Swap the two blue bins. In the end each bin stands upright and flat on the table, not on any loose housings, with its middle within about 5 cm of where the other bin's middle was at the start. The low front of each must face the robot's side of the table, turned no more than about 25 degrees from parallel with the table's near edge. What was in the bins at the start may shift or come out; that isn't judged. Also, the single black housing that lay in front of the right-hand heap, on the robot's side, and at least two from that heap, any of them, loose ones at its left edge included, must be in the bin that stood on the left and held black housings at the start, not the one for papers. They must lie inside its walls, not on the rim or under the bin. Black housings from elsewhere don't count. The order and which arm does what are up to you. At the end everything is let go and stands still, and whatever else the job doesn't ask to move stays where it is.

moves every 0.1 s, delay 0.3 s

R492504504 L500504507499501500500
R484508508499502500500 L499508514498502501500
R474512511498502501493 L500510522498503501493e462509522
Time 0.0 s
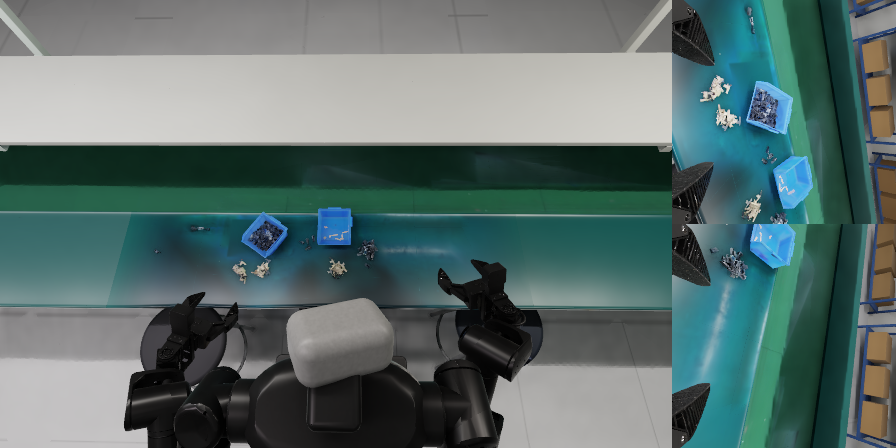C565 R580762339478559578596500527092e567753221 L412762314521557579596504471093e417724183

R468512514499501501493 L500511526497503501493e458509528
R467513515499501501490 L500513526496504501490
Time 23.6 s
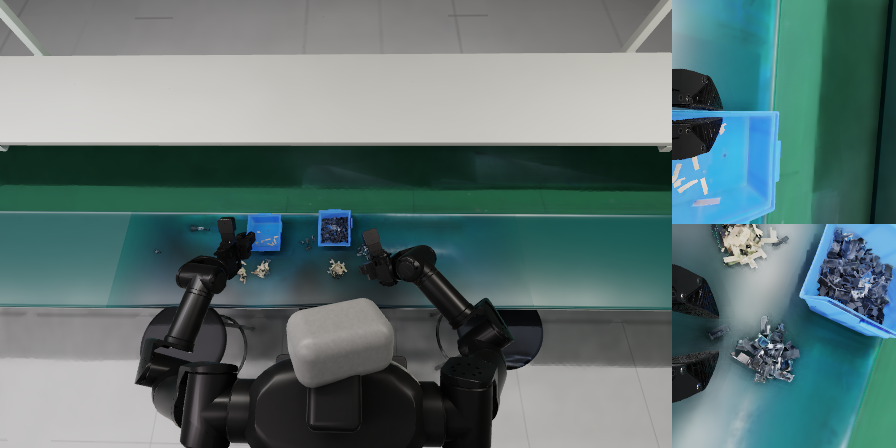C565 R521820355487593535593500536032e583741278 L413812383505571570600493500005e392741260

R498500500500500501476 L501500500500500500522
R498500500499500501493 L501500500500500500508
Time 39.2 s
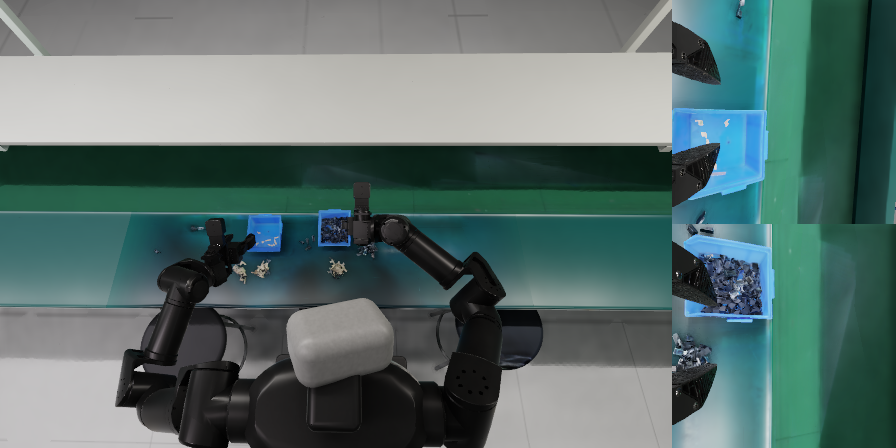C565 R512786381501589545600500499059e576724300 L412791373505571571600494500060e385737251

done
